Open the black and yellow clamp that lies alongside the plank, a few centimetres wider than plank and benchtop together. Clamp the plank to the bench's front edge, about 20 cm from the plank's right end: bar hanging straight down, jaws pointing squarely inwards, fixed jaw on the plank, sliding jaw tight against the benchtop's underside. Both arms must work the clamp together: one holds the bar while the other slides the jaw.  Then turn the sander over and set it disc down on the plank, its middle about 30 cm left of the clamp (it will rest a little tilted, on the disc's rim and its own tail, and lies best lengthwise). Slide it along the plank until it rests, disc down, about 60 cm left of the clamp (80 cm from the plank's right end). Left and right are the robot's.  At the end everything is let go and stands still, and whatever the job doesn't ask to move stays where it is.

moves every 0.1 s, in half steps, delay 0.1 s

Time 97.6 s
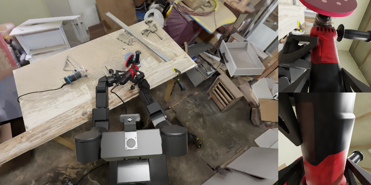C560 R474741439444427539565432467070e531767352 L468743429593500537494401515053e416770340

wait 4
R500476500506500502490 L500500500
R500452500512500505490 L500504500498500500490
R500436500516500507490 L500506500
R500422500518500509490 L500512502
R502430502516502507490 L500520502494500500538
R504438502514502507490e507482522 L500528504492500500538
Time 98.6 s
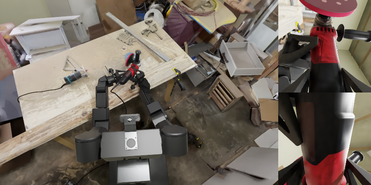C560 R475739438443426536565432465070e532766353 L468740429593498538493401511055e416770340

R504440502512502509490e507480522 L498536504490500501533
R500438502514502507490 L498556504484500503512e487504489
R498436504514502507490 L486562499482500503500
R498440504512500507490 L474564493482500505500
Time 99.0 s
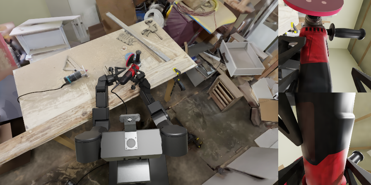C560 R475739438443427537564432465070e534765354 L468737429593495537491401507090e416769340

R498456504506500506490 L451568485482500505500
R502466504506502506490 L433568474482500503500
R506476506504504506490 L415568471482498505500
R512484509500506506490e507492510 L415570477482496505500
